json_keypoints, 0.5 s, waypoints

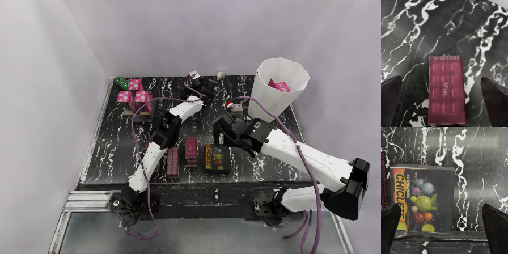R 236 -88 188, 60 2 -80, 5 -100 1, 92. L 584 97 83, 76 58 -31, 60 -80 -4, 92. Camera -103 45 850, 51 4 -86, 3 -100 -2
{"right": {"points": [163.9, -90.5, 283.3, 233.6, -31.8, 187.3, 239.2, -143.3, 188.1]}, "left": {"points": [493.3, 28.0, 120.2, 617.4, 52.1, 80.7, 550.7, 142.0, 84.9]}}

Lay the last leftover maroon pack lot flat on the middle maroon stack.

{"right": {"points": [164.1, -90.1, 283.5, 233.6, -31.3, 187.1, 239.1, -143.8, 188.3]}, "left": {"points": [507.1, 28.9, 60.7, 630.6, 53.5, 21.2, 565.5, 141.5, 24.4]}}
